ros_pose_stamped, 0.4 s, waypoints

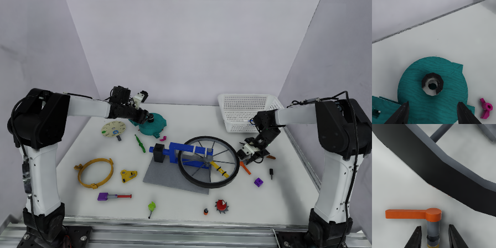R 324 -263 27, -12 39 -91, 84 54 12, 32. L 516 216 111, 66 -40 -63, -51 -86 0, 50. Camera -174 11 666, 75 0 -66, 2 -100 2
right_pose: {position: {x: 0.3244, y: -0.2633, z: 0.0266}, orientation: {x: -0.458, y: -0.864, z: -0.149, w: 0.148}}
right_gripper: {position: 0.0323}
left_pose: {position: {x: 0.5165, y: 0.2164, z: 0.1108}, orientation: {x: 0.871, y: -0.242, z: 0.412, w: 0.112}}
left_gripper: {position: 0.0495}

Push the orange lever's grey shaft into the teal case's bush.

right_pose: {position: {x: 0.3225, y: -0.2612, z: 0.0175}, orientation: {x: -0.468, y: -0.858, z: -0.151, w: 0.148}}
right_gripper: {position: 0.0329}
left_pose: {position: {x: 0.5162, y: 0.2162, z: 0.1107}, orientation: {x: 0.871, y: -0.243, z: 0.412, w: 0.112}}
left_gripper: {position: 0.0501}
